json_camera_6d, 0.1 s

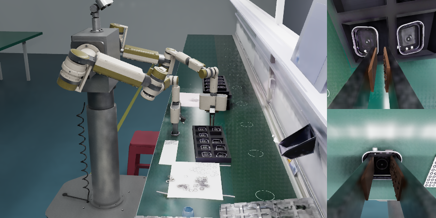R 66 130 2129, 0 94 35, -10 35 -93, 23. L 274 79 2159, 0 94 34, -99 -6 15, 9. Camera 869, 0 -94 -34
{"right": {"position": [0.066, 0.130, 2.129], "rotation": [0.995, 0.038, -0.097, -0.104, 0.349, -0.931], "gripper": 0.023}, "left": {"position": [0.274, 0.079, 2.159], "rotation": [-0.161, 0.338, -0.927, -0.987, -0.058, 0.150], "gripper": 0.009}}

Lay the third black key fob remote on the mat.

{"right": {"position": [0.066, 0.125, 2.127], "rotation": [0.995, 0.038, -0.097, -0.104, 0.349, -0.931], "gripper": 0.022}, "left": {"position": [0.274, 0.079, 2.159], "rotation": [-0.160, 0.339, -0.927, -0.987, -0.058, 0.149], "gripper": 0.009}}
